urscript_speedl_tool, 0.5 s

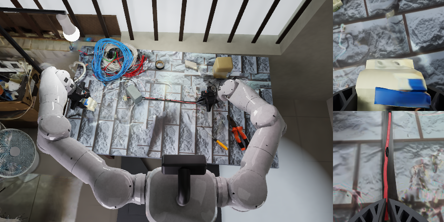R 189 1279 506, -61 79 5, 8 0 100, 4. L -409 1180 464, 25 97 -6, -25 0 -97, 50. Camera 1292, 0 94 34, 100 0 0

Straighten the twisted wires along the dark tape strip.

speedl(in_tool([0.001, -0.001, 0.001, 0.00, 0.00, 0.00]), a=5) # right
rq_move(255) # right
speedl(in_tool([0.148, -0.167, 0.018, 0.32, 0.23, -0.08]), a=5) # left
rq_move(235) # left
